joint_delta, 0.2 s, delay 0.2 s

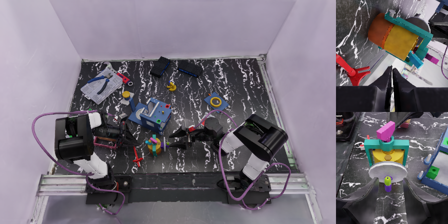R joints 42 98 19 72 -48 -6, 172 24 97, -2 100 -9, 100 2 1, 36. L joints 9 94 38 -49 61 2, 170 182 75, 1 -89 -47, 27 -45 85, 0. Camera -178 29 962, 50 1 -87, -1 -100 -1

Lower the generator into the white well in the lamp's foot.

R479406497391467488501
